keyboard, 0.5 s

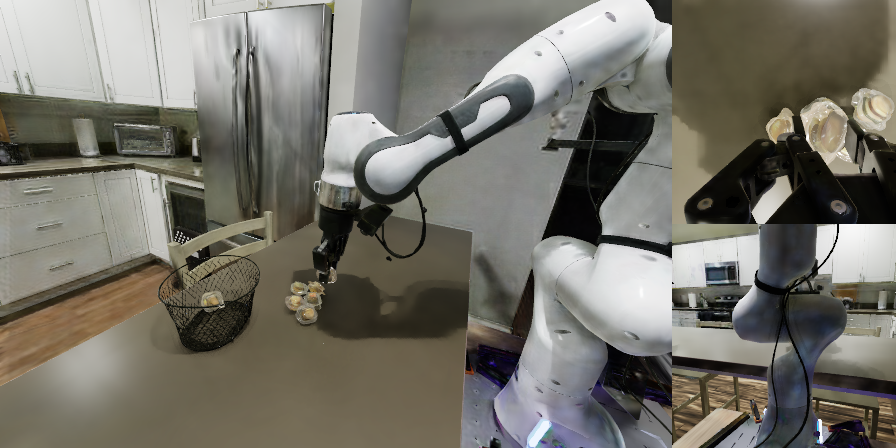R 2 319 553, -8 100 5, -41 1 -91, 35. Camera 408, 2 34 94, 100 -7 0

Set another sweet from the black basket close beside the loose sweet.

> d9 f15 w4 x1
